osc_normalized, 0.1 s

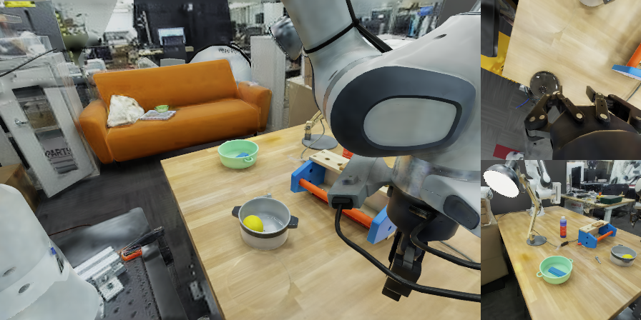R 472 -253 107, -1 -1 -100, 94 35 -1, 61. Camera 160 -330 457, 45 75 -49, 84 -54 -5

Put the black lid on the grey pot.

[-0.090, -0.084, -0.042, 0.001, 0.001, 0.041, -0.38]
